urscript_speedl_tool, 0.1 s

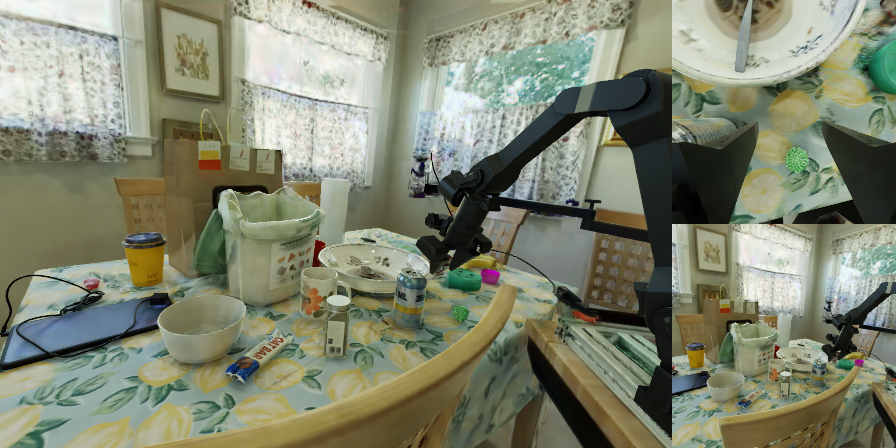R 275 243 693, -14 93 35, 90 -3 44, 59. Camera 356, 1 21 98, 100 -7 0

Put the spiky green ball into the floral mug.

speedl(in_tool([-0.159, 0.032, -0.023, 0.15, -0.29, -0.06]), a=5)
rq_move(77)
